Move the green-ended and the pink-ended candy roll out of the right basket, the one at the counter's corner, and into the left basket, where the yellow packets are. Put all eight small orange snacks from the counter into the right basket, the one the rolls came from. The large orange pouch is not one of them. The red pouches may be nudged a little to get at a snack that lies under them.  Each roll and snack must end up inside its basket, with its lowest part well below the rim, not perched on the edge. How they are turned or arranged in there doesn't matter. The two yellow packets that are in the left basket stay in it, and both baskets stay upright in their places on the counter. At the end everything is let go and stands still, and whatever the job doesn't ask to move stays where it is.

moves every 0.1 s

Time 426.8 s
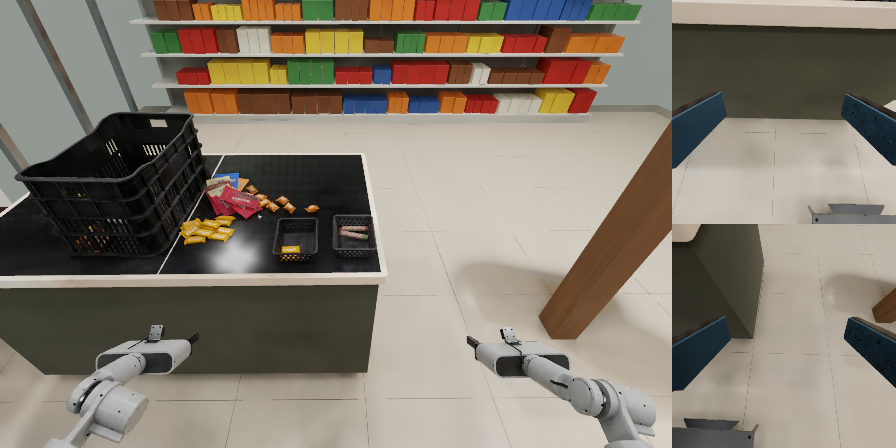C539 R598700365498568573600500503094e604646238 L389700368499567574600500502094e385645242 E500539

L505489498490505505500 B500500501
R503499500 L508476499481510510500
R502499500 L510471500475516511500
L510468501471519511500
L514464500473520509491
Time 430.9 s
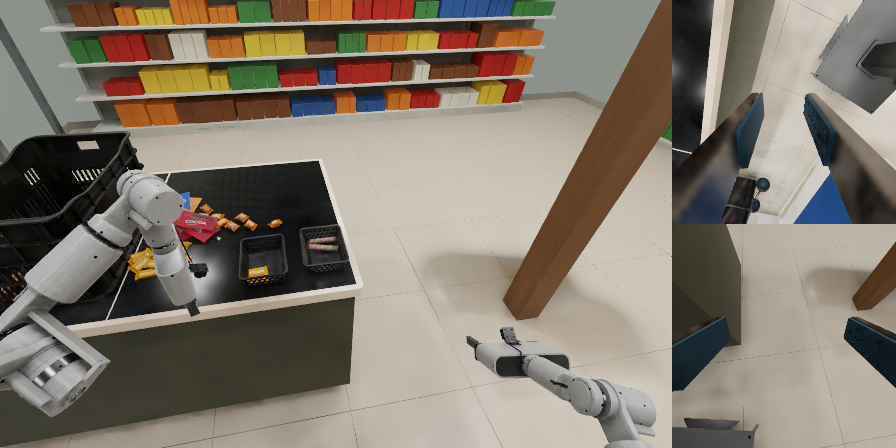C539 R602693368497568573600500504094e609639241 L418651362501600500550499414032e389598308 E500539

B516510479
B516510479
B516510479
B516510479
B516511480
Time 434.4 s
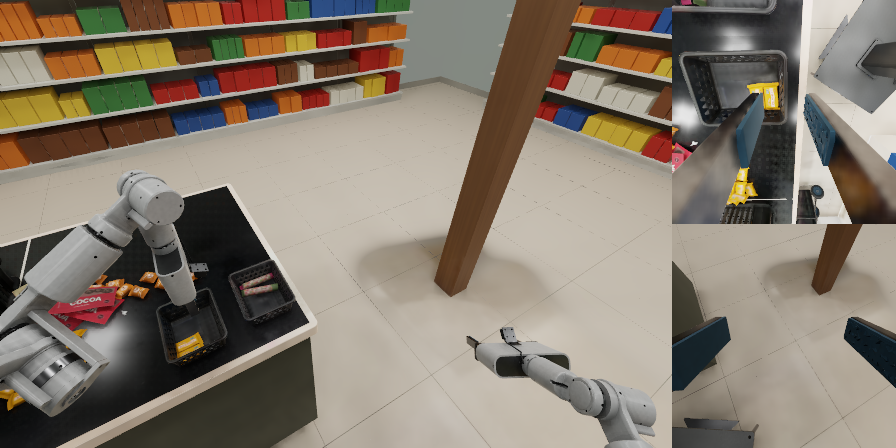C540 R602699366497568573600500503094e608645239 L417657361501600500550499413032e388604308 E500539

B516510479
B516510479
B516510479
B515510480
B515510480
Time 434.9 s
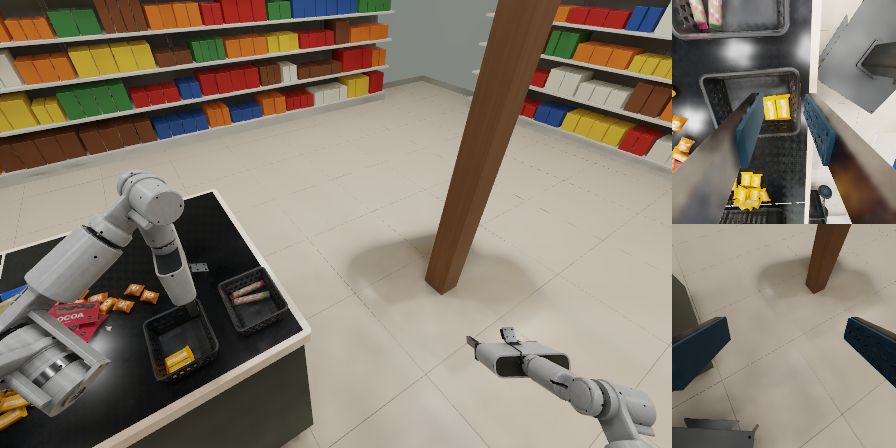C540 R602704365498568573600500503094e608650238 L418662361501600500549499413032e388609308 E500539

B515510480
B515511479
B516511479
B516511479
B516510479
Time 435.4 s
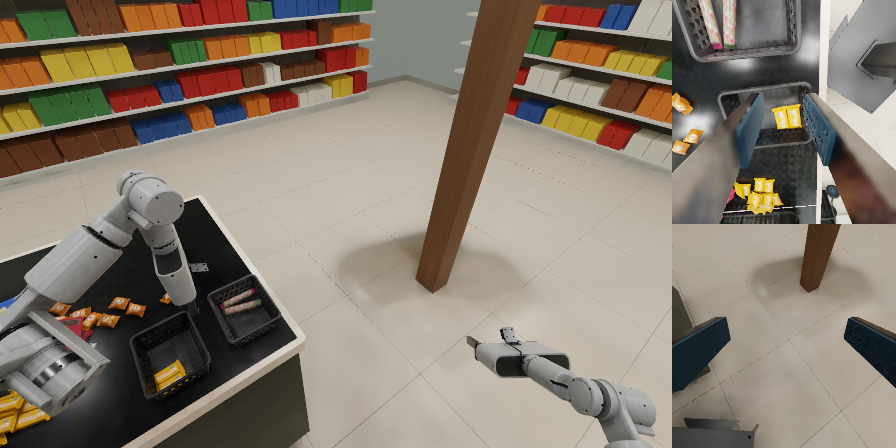C539 R599696370498568573600500503094e604642243 L415654367501600500549499413032e385601314 E500539

B516510479
B516510479
B516510480
B516509480
B516509480
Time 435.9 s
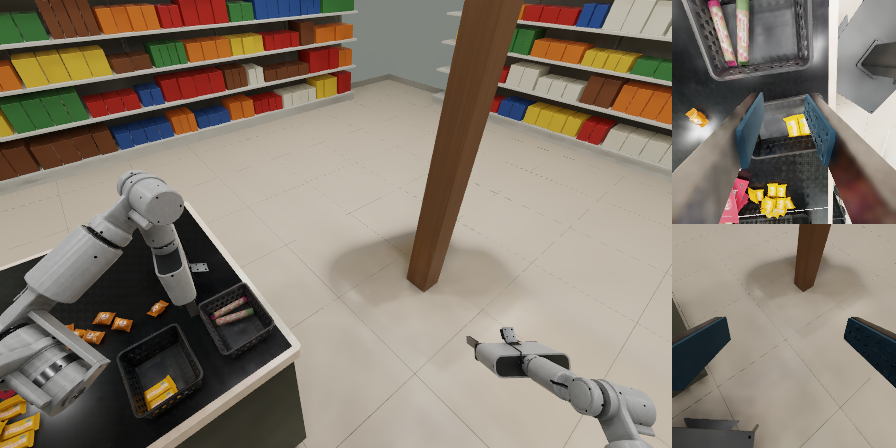C540 R600699366498568573600500503094e605645239 L415657362501600500549499413032e386604308 E500539

B516509479
B516509479
B517509479
B517509479
B517509479
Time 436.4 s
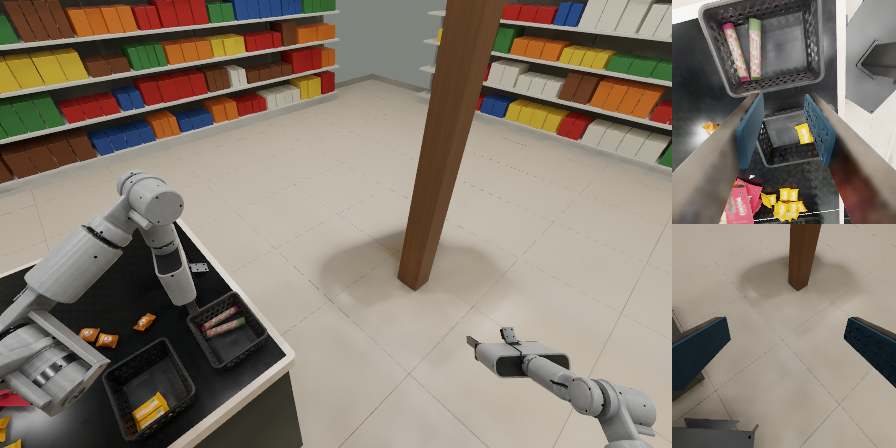C539 R602691367498568573600500503094e607637239 L417649363501600500549499413032e387596310 E500539

B517509479
B516509480
B516509480
B516509480
B517508479
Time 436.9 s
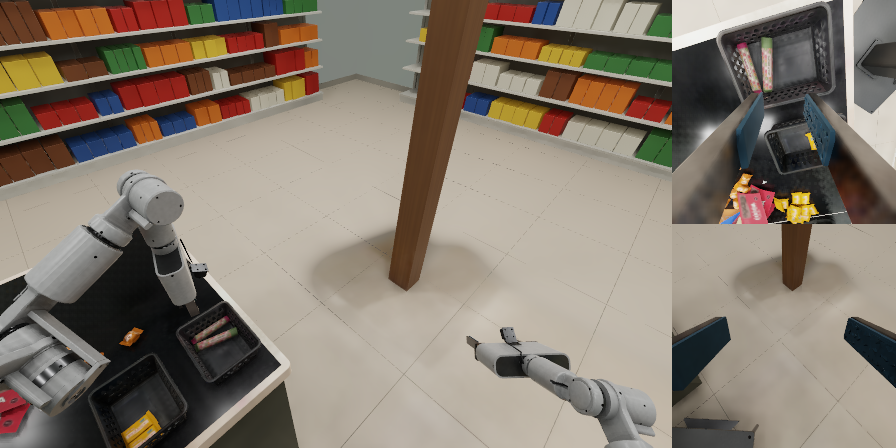C539 R602701369497568573600500504094e608646242 L418659364501600500550499413032e388606310 E500539

B517508479
B517509479
B512506485
B508504491
B504502495
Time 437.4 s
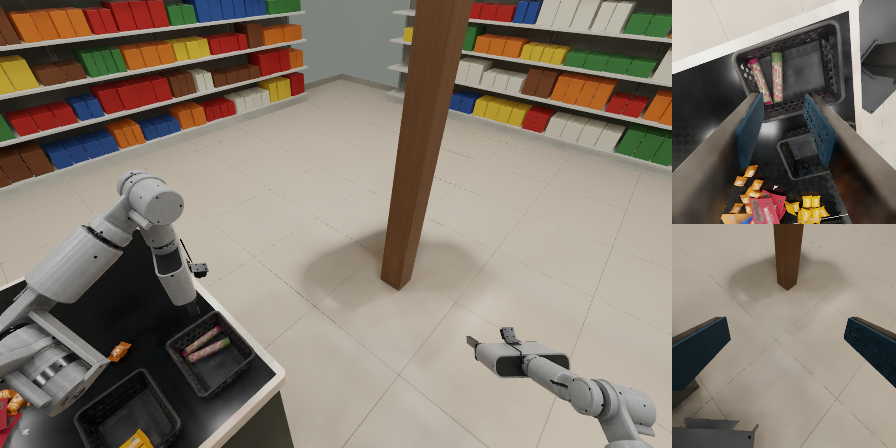C540 R601698367497568573600500504094e607644239 L417656362501600500550499413032e387603308 E500539

hold
hold
hold
hold
E760534
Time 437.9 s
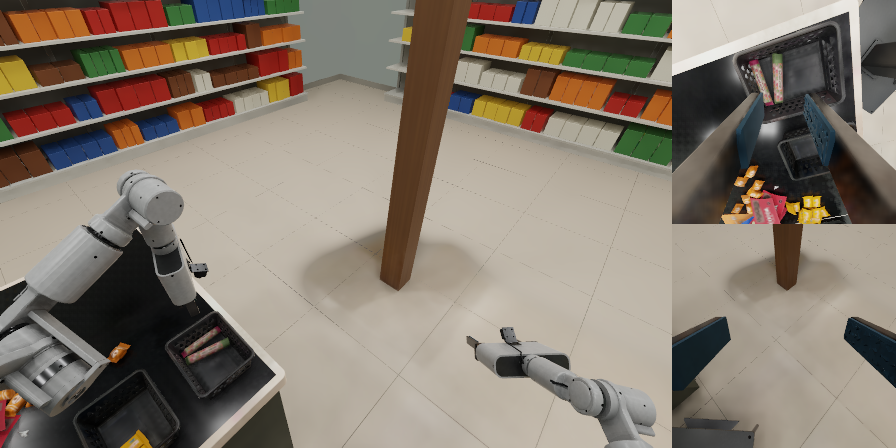C540 R601698367497568573600500504094e607644239 L417656362501600500550499413032e387603308 E505540

E760534
E715512
E644501
E573500
E518500
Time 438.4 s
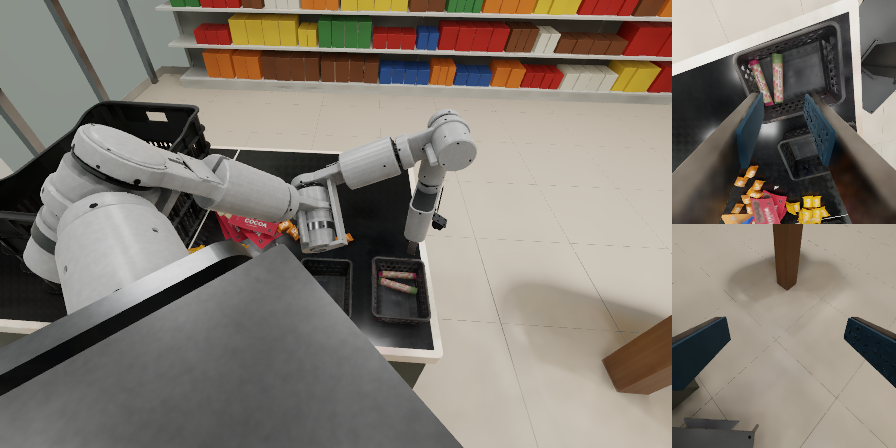C546 R668691239556568547564500424094e571637155 L550649381500600499462499407032e490596371 E552546

hold
hold
R500507500e500507500 L500507500e500508500
R500514500e500514500 L500514500e500515500
R500517500e500518500 L500518500e500518500
R500518500e500517500 L500518500e499518500
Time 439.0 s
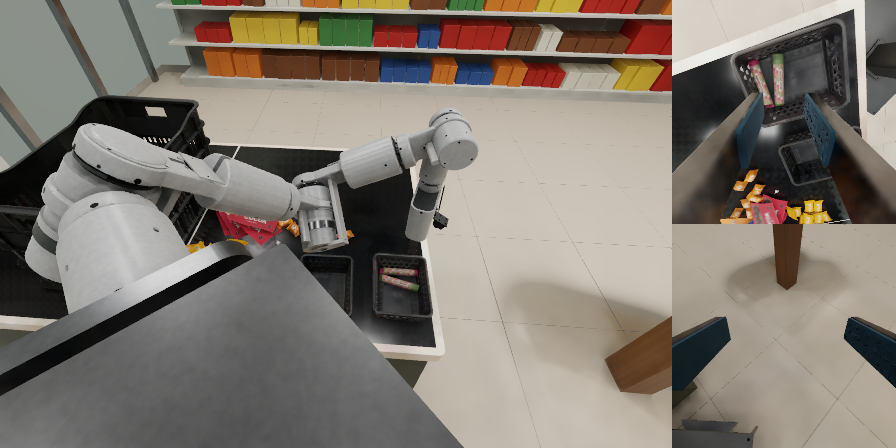C546 R665694236556568547565500424094e569641153 L547652378500600499463500407032e487600368 E552546

R500518500e500517500 L500518500e500518500
R500518500e500518500 L500518500e500518500
R501518500e500518500 L500518500e500519500
R500518500e500518500 L500518500e500518500
R500517500e500518500 L500518500e500518500
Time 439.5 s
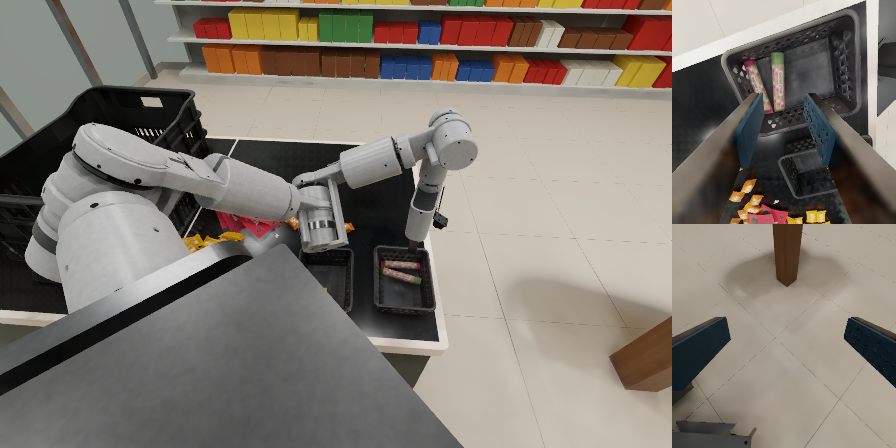C546 R666695237555568548565500424094e570641152 L547653378500600500463500407032e487600367 E552546

R500518500e500518500 L500518500e500518500
R500518500e500518500 L500518500e500518500
R500518500e500518500 L500518500e500518500
R500518500e500517500 L500518499e500518500
R500518500e500517500 L500518500e500518500
